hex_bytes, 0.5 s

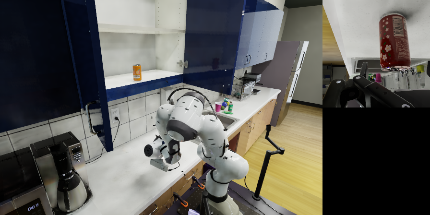R 76 781 1036, 44 58 69, -84 0 54, 88. Camera 888, 0 37 93, 100 0 0

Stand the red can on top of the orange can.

861801A49800800800000
